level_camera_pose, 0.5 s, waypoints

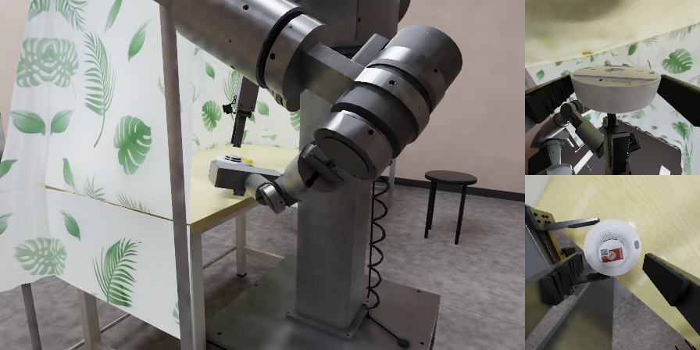R -70 133 932, -20 98 -8, -16 4 99, 68. L -75 200 901, -32 1 95, -93 -21 -31, 93. Camera 278, 0 24 97, 100 0 0
R482533483480598492484504599068 L481550475468501595407479469093

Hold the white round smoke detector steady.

R483524483480598492484505599068 L481550475468500595407479469079
